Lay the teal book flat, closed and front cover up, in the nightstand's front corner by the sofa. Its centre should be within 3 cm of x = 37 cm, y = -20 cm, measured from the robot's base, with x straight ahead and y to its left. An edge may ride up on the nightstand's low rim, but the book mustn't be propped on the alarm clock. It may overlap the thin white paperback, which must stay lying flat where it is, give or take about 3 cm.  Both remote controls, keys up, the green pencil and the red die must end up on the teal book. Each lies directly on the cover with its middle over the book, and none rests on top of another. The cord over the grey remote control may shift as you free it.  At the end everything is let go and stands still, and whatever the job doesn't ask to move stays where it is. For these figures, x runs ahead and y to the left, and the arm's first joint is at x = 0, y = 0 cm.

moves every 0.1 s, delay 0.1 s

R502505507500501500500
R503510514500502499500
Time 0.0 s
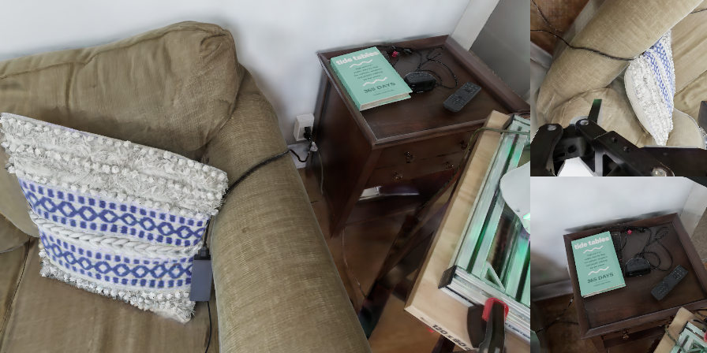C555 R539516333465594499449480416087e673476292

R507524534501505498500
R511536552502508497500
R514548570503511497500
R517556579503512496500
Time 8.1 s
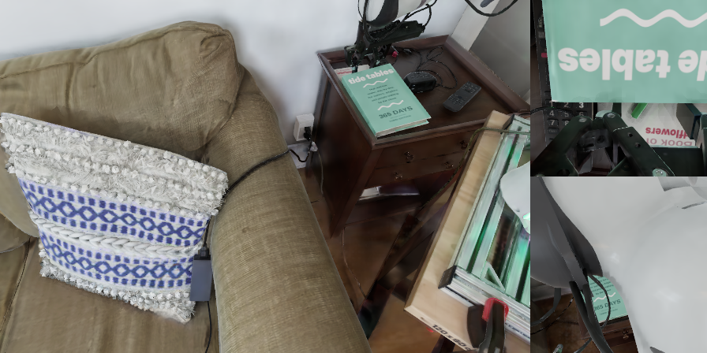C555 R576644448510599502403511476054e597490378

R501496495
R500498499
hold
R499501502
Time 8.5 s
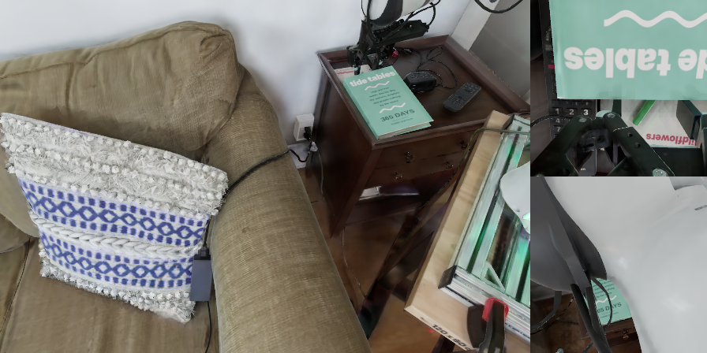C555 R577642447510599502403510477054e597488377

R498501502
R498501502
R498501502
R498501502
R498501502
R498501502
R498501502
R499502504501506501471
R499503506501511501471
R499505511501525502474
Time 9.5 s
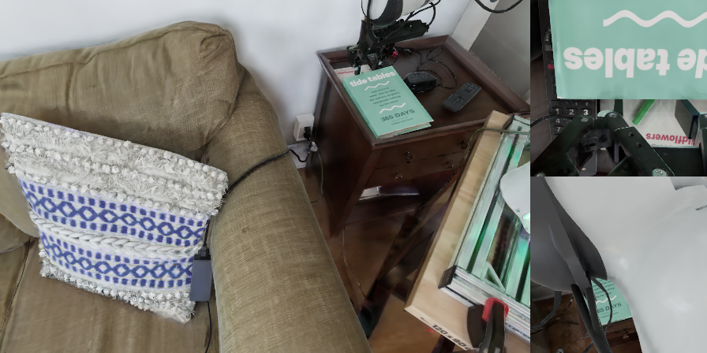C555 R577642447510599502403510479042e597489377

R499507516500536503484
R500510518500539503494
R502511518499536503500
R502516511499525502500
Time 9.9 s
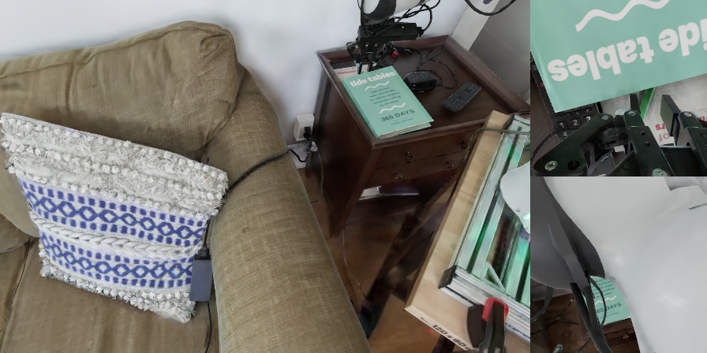C555 R576643450507600500401507512026e597490378

R502519505499516501500
R502516502499509500500
R502512502500506500500
R501507504500504500500
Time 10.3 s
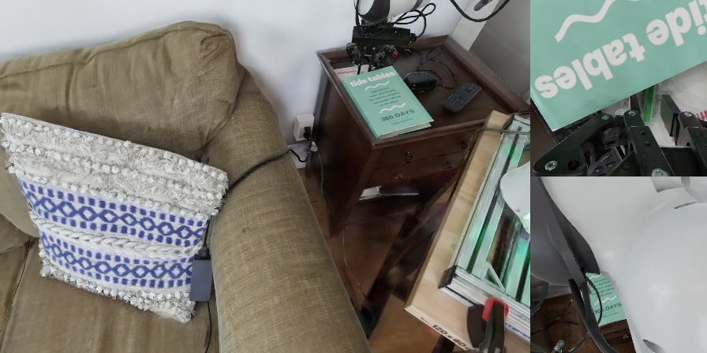C555 R577646450507600498403507523026e596493380

R500505505500504501500
R500504505501503501500
R500504505500503500500
R501504504
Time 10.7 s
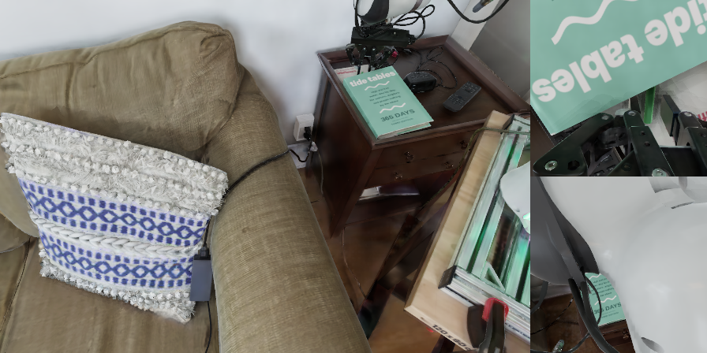C555 R577646450506600498403507525026e596493380

R501504503
R500502502
R500501500
hold
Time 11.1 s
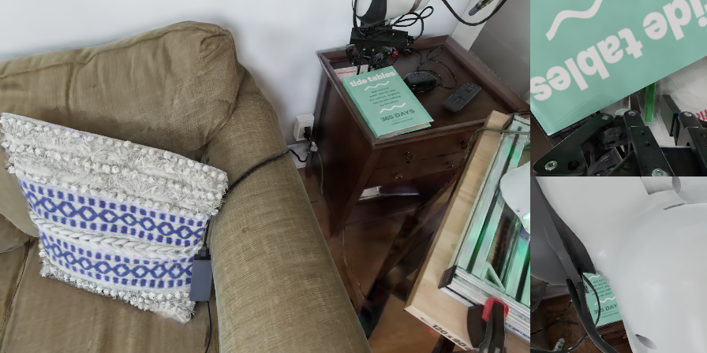C555 R577647452506600498404507526026e595494381

hold
hold
hold
R501500499500500500474
R501500499500500500474
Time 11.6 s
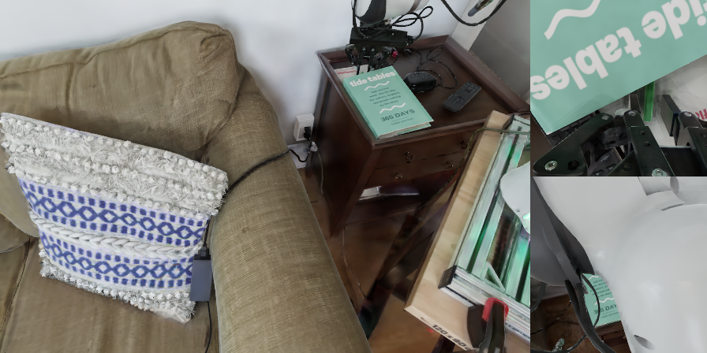C555 R577647452507600498404507526023e595494381

R501500499500500500476
R501500499500500500486
R501499499500500500493
R501499499500500500493
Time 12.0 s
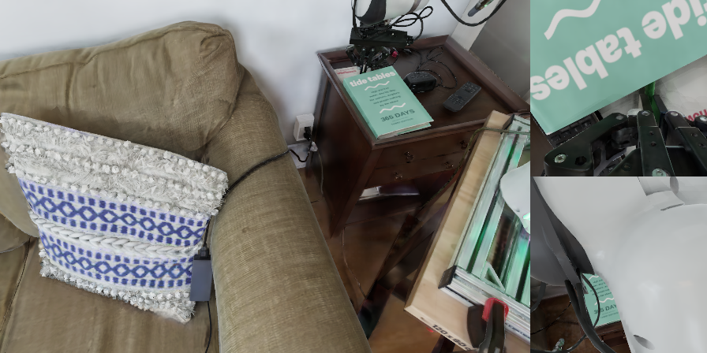C555 R577647452507600498404507526007e595495381

R501499499500500500493
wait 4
R502499506
R504499514
R506499524
R507499533
R507499537
R507499537
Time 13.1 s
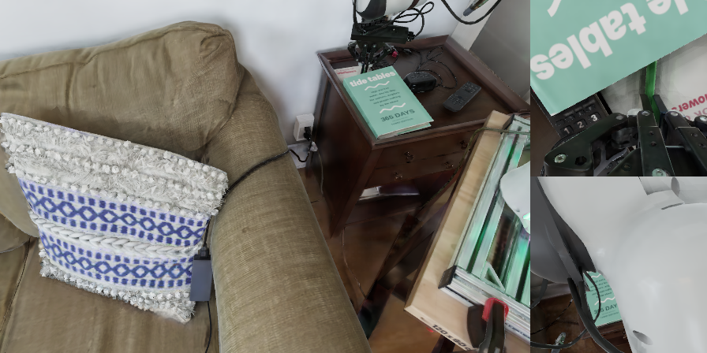C555 R579646457507600498404508528007e596495382

R504485530
R501471521
R499460510500496501493
R498452501500494501493
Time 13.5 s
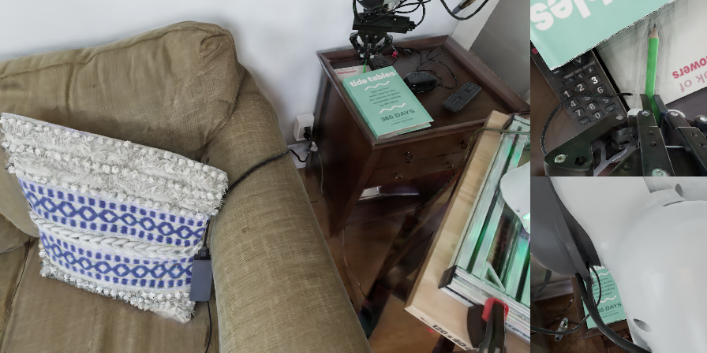C555 R581642464507600498404507528007e598495382

R498460482500486500493
R500471463501480499493
R500485444501473498493
R499492434503469498493
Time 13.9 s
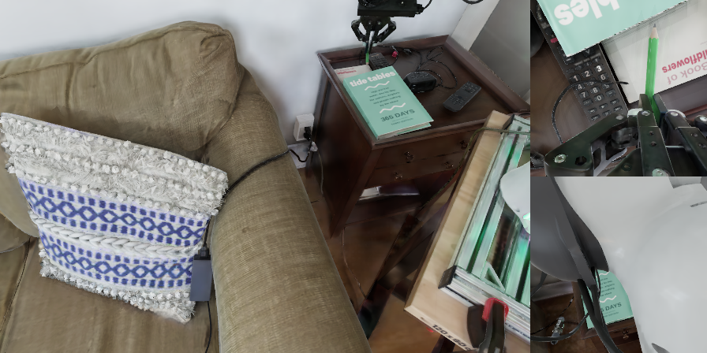C555 R579633459508600499401508515007e599488377

R498495431504467498493
R498494431504467499493
R499499443504473500493
R501505456503480500493
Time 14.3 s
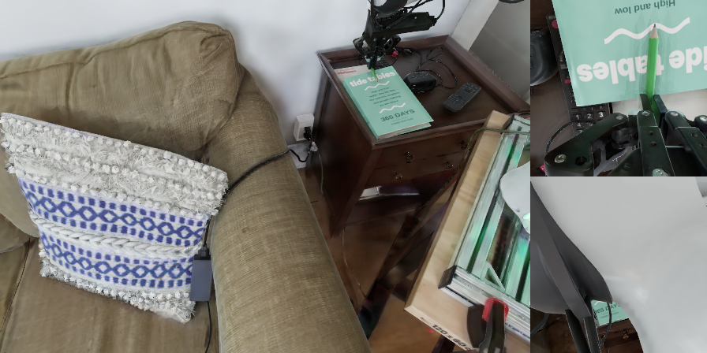C555 R578635440510599503401511487007e598482371

R503508473503487501493
R503511485503491501493
R502506495503494501493
R501503501503495501493
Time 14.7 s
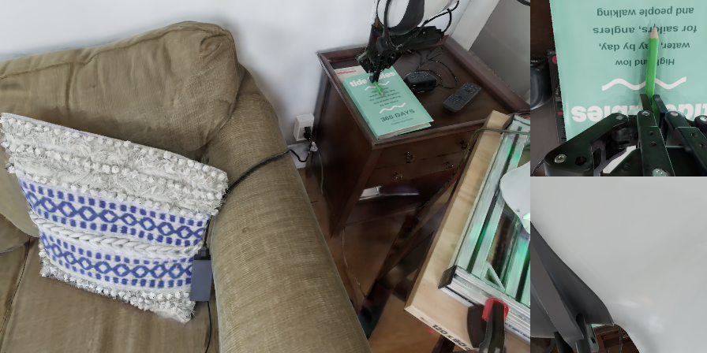C555 R579638432510599504403511479007e597480369

R499501504503495501493
R499500504503495501493
R499500504502495501493
R499500503502496501493
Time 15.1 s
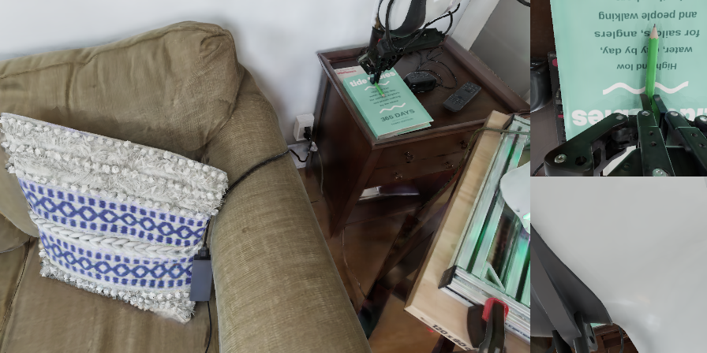C555 R579638432510599504403511478007e597480369

R499500503502497501493
hold
hold
hold
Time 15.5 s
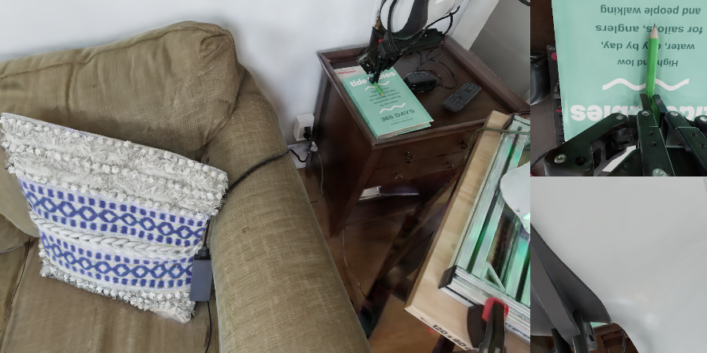C555 R579638433509599506404510476007e597480369

hold
hold
R500497501500500500540
R501494501500500500540
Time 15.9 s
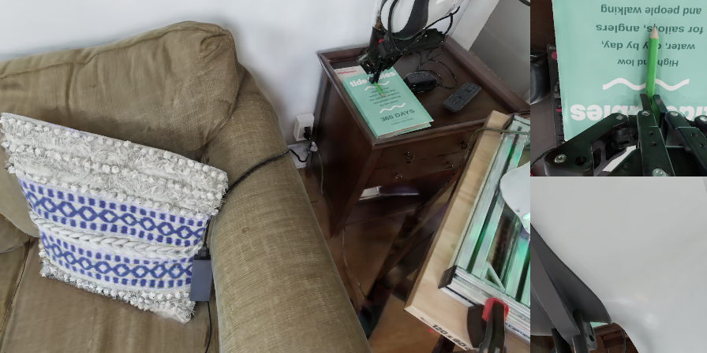C555 R579638433509599506404510476008e597480369

R503482507500500500540
R506470513499500500540
R516470526498501502540
R525474536496501504531
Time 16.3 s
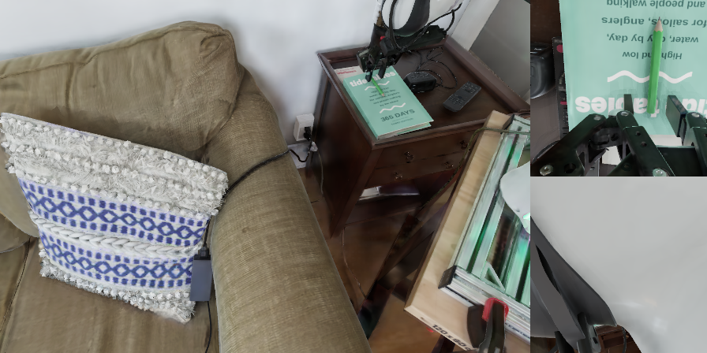C555 R580635436509599508404510475045e600479369

R533483544494502506522
R535492548492502507513
R528504542492502507500
R519515537493501507500
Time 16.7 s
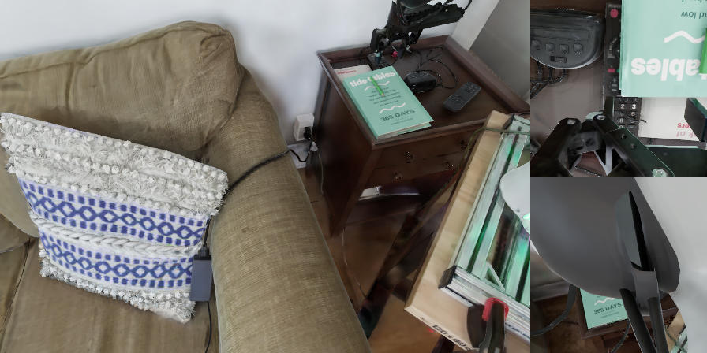C555 R594630449504600505403505475068e608479373

R505530522494501505500
R494541511495501504500
R489543502496501503500
R487541499497501503500
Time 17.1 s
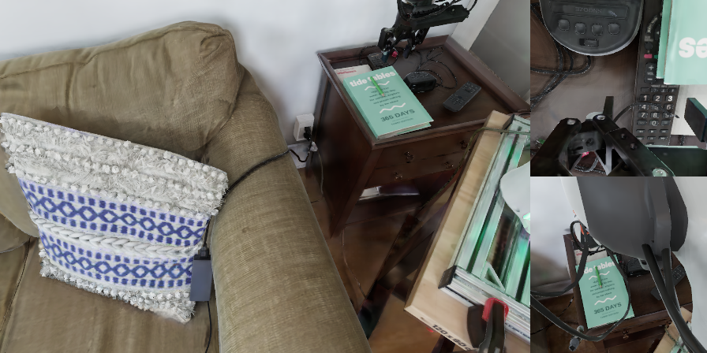C555 R598638453502600501403502475068e612485380

R489533499498501503500
R491525499499502503500
R492514502499502503500
R492507502499502503500
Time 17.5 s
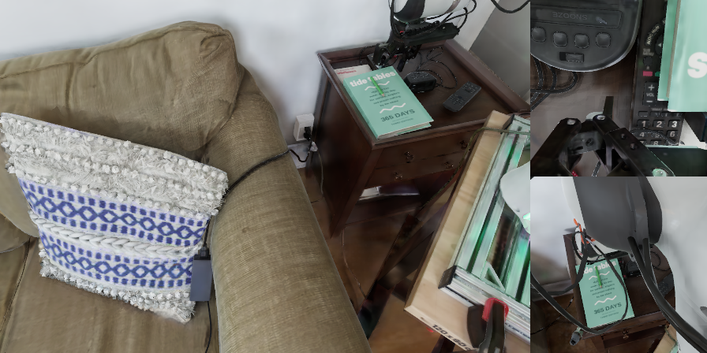C555 R598647452502600500403502475068e610490384

R492503502499502503500
R491502502499502503500
R491502502499502503500
R491502502499502503500
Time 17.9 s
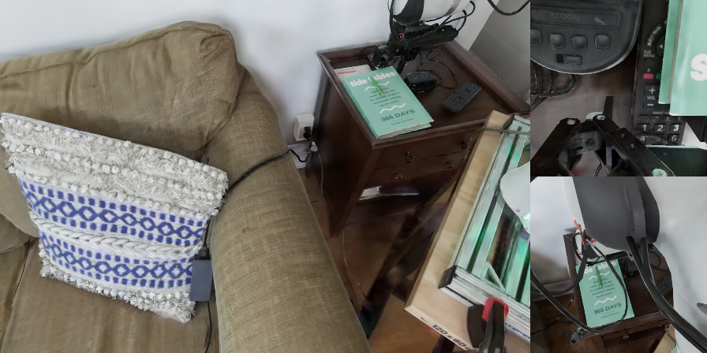C555 R597647452501600500403502475068e610491384

R493501503
R496501503
R498501502
hold
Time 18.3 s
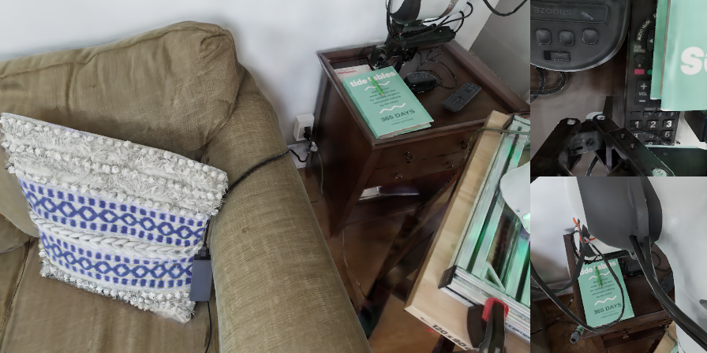C555 R596648453499600500403499476068e611492385

hold
hold
R500499498
R501499498
R501499499
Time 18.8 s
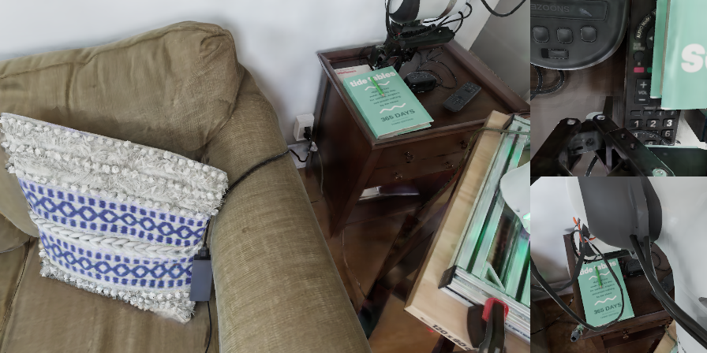C555 R596648453499600500403499477068e611492385

hold
hold
hold
R501499499500499500460
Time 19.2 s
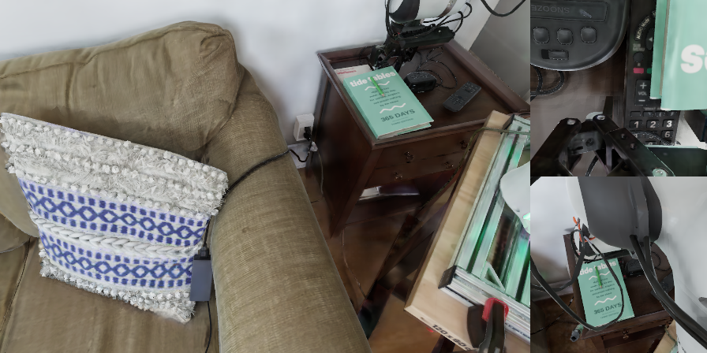C555 R596648453499600499403499476068e611492385

R501499499500499500460
R501499499500500500460
R501499499500500500460
R501499499500500499460
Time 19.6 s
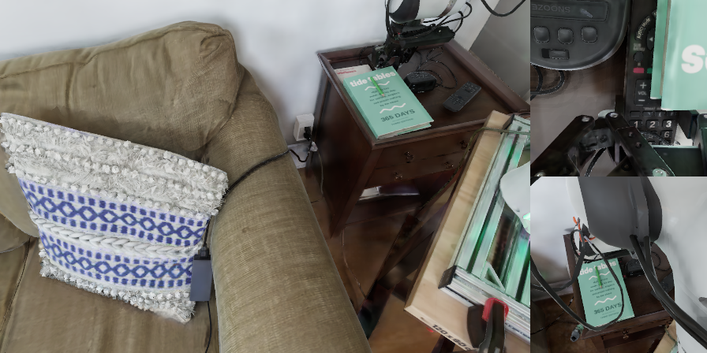C555 R596648453499600499403499476051e611492385

R501499499500500499460
R500499499500500499460
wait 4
R499497504502501500490
R498495508503501500490
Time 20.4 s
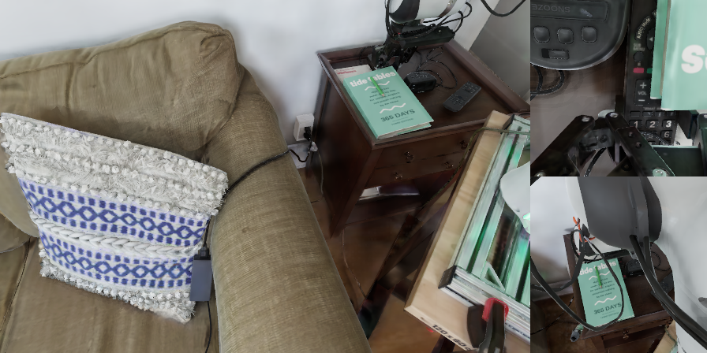C555 R596648453499600499403499476051e611492385

R497492513505501501490
R496490518507501501490
R495487523508501502490
R494486526509501502490
R494486527510501502490
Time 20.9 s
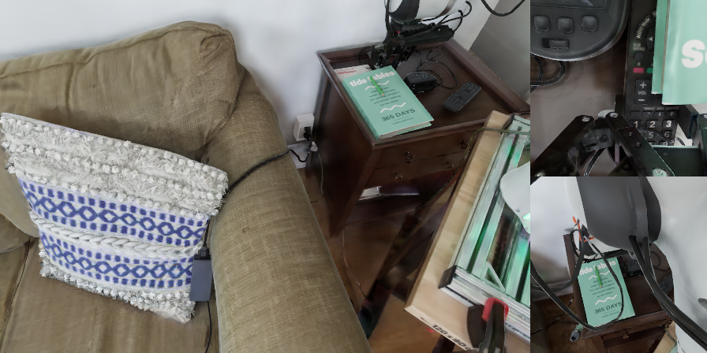C555 R595647455499600503403499476051e611492385

R494486528511501502490
R494486528512501503490
R494486528513501503490
R494485528515501504490
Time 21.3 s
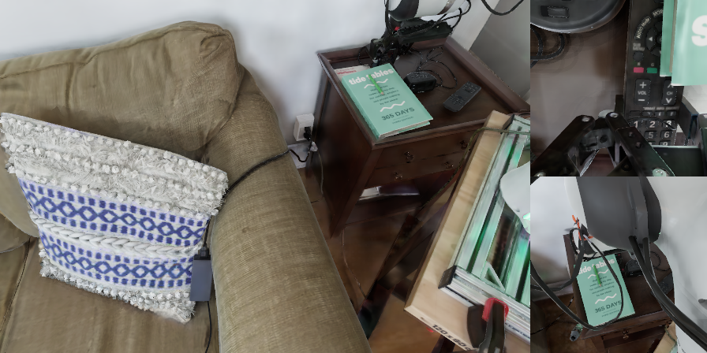C555 R594644461497599511403500476051e611492385

R494484526516501504490
R496485523517501504490
R498485520517501505490
R501485519518501505490
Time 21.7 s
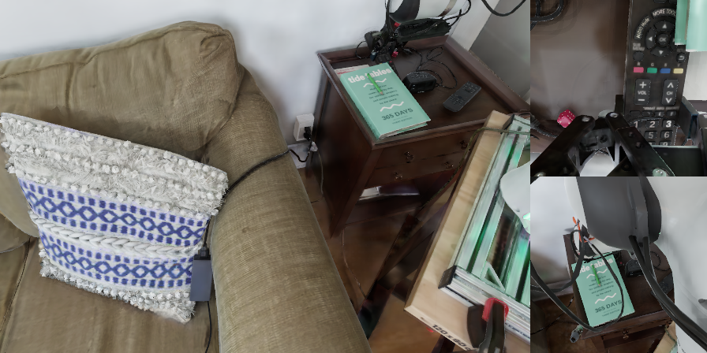C555 R592641468494597524403501476051e611492385

R503484518518501505490
R505484517518501506490
R506484516518501506490
R508484515518500506490
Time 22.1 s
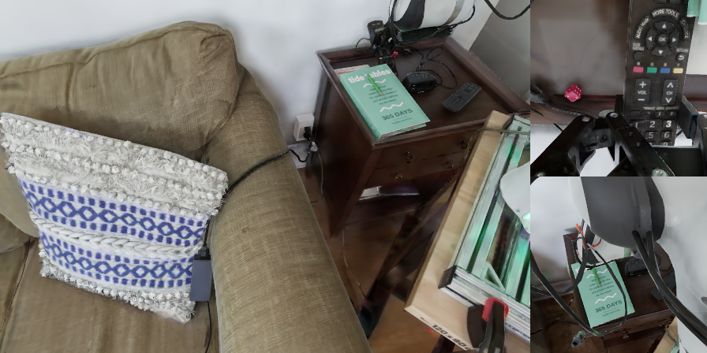C555 R594637473491592539403501477051e612492386

R509484514518499505490
R509485513516499504490
R509486511515499504490
R505490508511499503490
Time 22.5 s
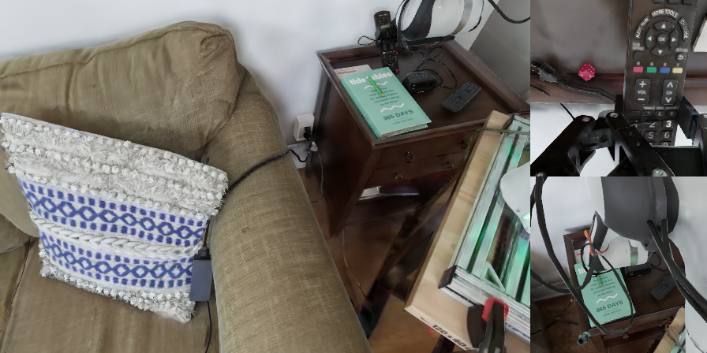C555 R597633477489585552402501478051e615493387

R501493504507498503490
R499496502505498502490
R498496502504498502490
R498496502504499502490
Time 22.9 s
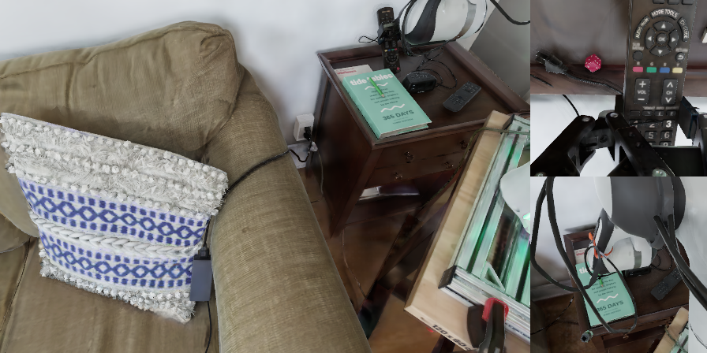C555 R598632477488583554403501478051e617494388

R499496502504499502490
R500498501503499501490
hold
hold
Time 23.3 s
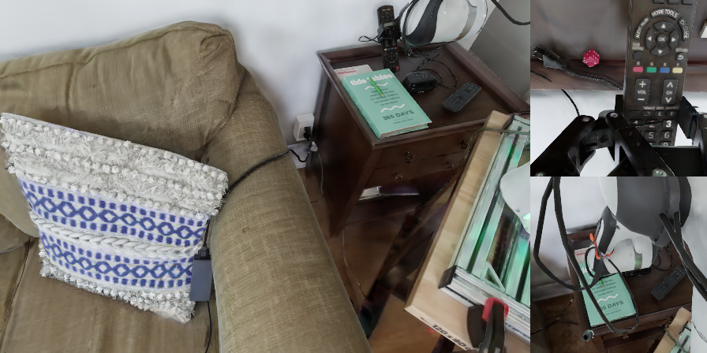C555 R598632478487581557403500477051e618494388

hold
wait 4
R499490501
R498481501498500500490
R494468496493500499490
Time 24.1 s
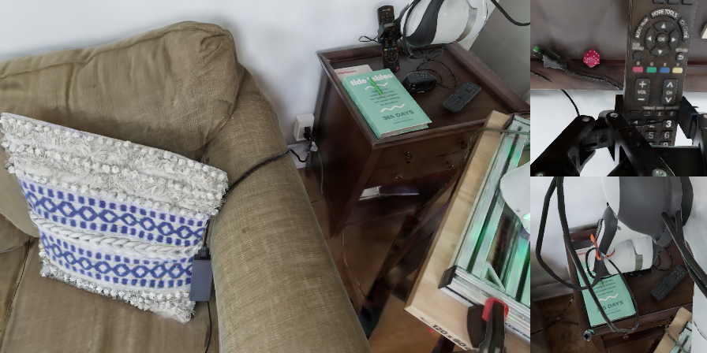C555 R597631478486581557403500477051e618493387

R490458491488500497490
R488462472481500496490
R487469455477500495490
R493486437475500495490
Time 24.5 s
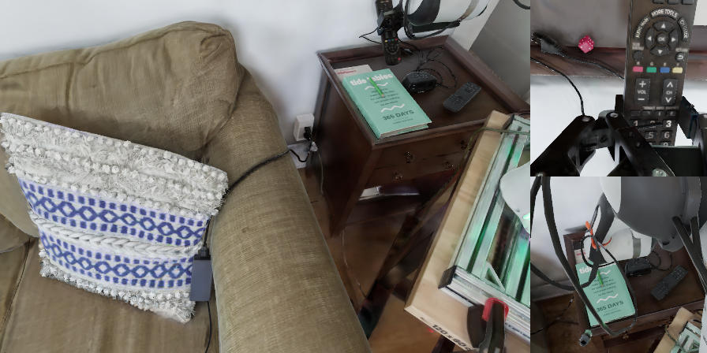C555 R594623475487588546403500474051e618485381

R499501425475500495490
R504511420475501495490
R506516418476501496490
R505516419476501496490
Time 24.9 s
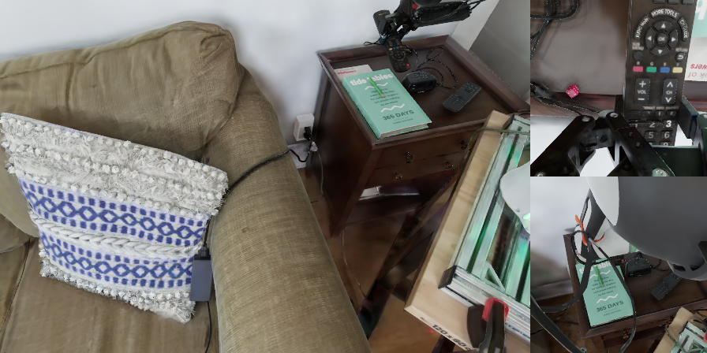C555 R593626455491597523404498471051e617477373

R503514420476500496490
R502515427478500497490
R501515434481500497490
R501517451487501498490
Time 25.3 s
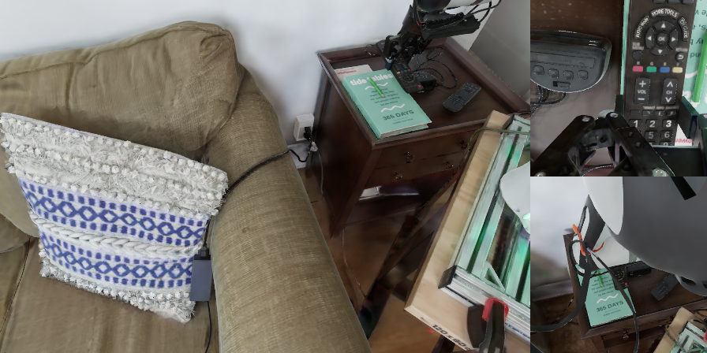C555 R594633435495600502405496470051e616475371

R501518464491501499490
R501518476495502500490
R500519483496502500490
R499513491
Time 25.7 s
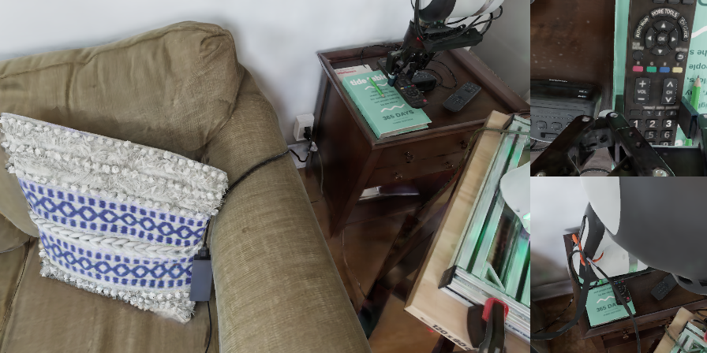C555 R595638426496600496405495470051e616476372

R498508495
R497503498
R497501500
R497500500
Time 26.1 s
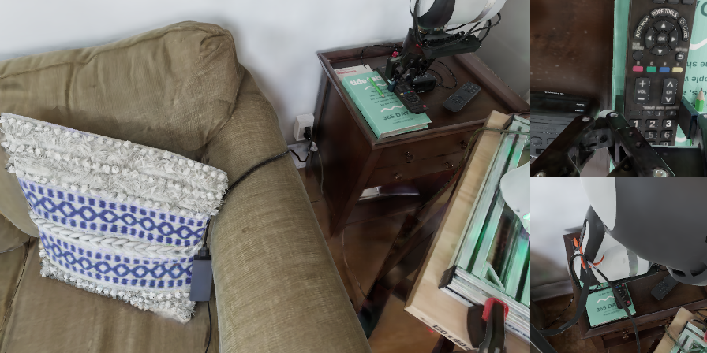C555 R596640425496600495405495470051e616477373

R497500500
R497500500
R498500500
hold
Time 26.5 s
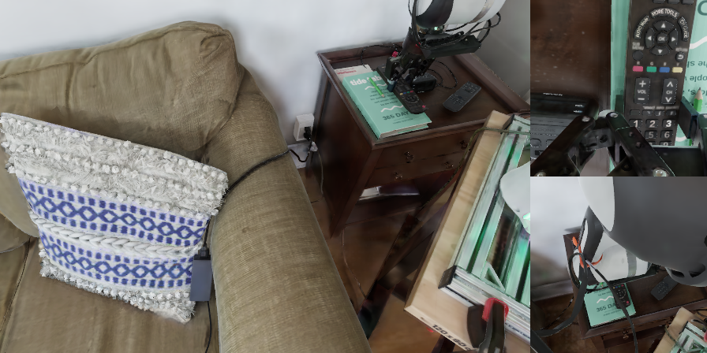C555 R595640424495600495404494471051e615477373

hold
hold
hold
hold
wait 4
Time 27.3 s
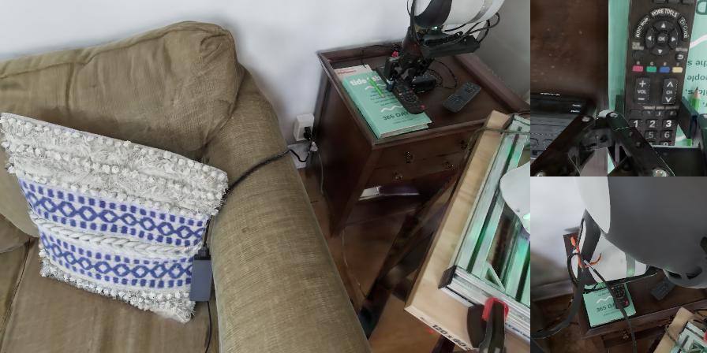C555 R595640424495600495404494471050e615478373

hold
hold
hold
hold
R499501499500500500514
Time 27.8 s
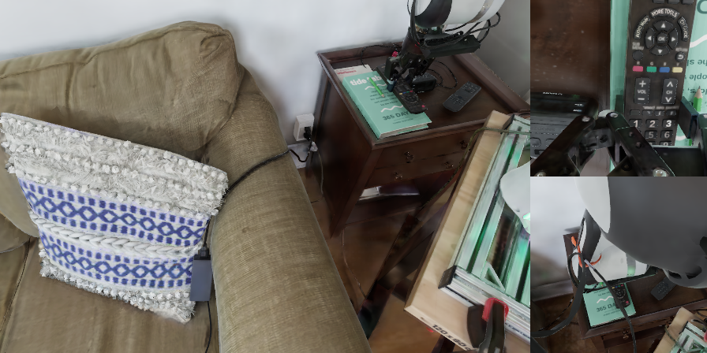C555 R595640425496600495404494471050e615478373

R499501499500500500509
R499501500500500500509
hold
hold
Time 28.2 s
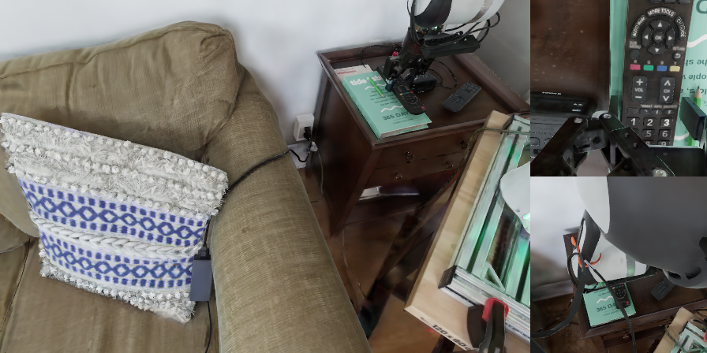C555 R595640425495600495404494471059e615477373

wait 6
R500490502
R499481505
R501468514501500500500
R504456521502501500500
R514460539505503500500
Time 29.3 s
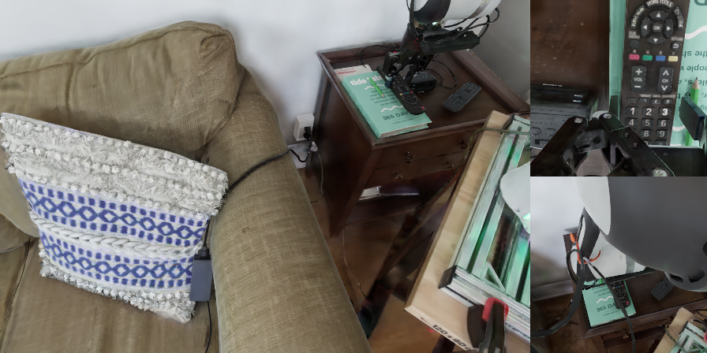C555 R594636428495600496404494471059e616476372

R524468553508504500500
R533480565509506500500
R537489571510506500500
R538498574510506500500
